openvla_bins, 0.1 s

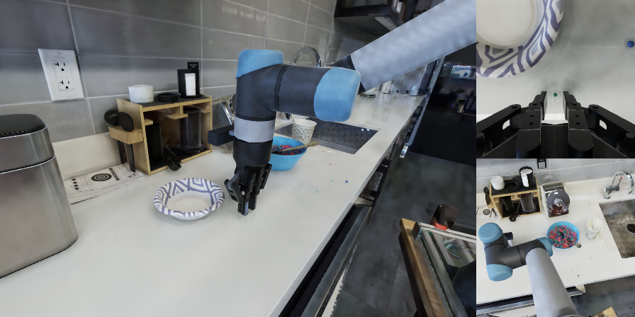R 21 99 502, -5 91 41, 64 -28 72, 22. Camera 476, 5 -91 -41

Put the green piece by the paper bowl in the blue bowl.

128 129 128 128 128 128 66
